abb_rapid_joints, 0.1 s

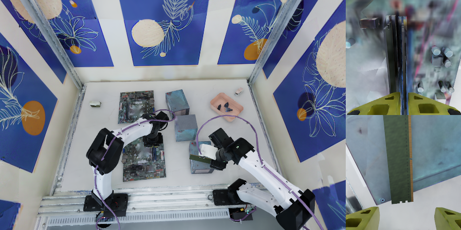R joints 33 57 48 -68 1 -39, 154 -214 133, 19 11 -98, 94 -32 14, 46. L joints -39 112 78 -57 0 -42, 272 83 44, -1 2 -100, 7 -100 -2, 4. Camera -131 5 1002, 53 -3 -85, -4 -100 1
T_ROB_R: MoveAbsJ [32.9,56.5,47.8,-68.5,1.0,-39.1], vmax, fine, tool0;
T_ROB_R: g_MoveTo 46.2;
T_ROB_L: MoveAbsJ [-39.1,111.7,78.2,-57.0,-0.1,-42.2], vmax, fine, tool0;
T_ROB_L: g_MoveTo 4.2;

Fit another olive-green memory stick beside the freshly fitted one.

T_ROB_R: g_MoveTo 46.4;
T_ROB_L: MoveAbsJ [-39.1,110.6,77.8,-57.0,-0.1,-41.8], vmax, fine, tool0;
T_ROB_L: g_MoveTo 17.0;
